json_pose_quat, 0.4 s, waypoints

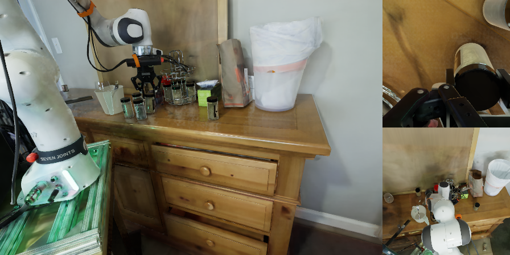R 301 308 82, -6 -1 -100, -98 20 6, 45. Camera 228 -595 325, 25 86 -44, 94 -32 -10
{"arm": {"position": [0.301, 0.308, 0.082], "rotation": [0.028, 0.634, -0.773, -0.015], "gripper": 0.045}}

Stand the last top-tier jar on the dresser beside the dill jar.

{"arm": {"position": [0.303, 0.308, 0.082], "rotation": [0.029, 0.633, -0.773, -0.015], "gripper": 0.030}}
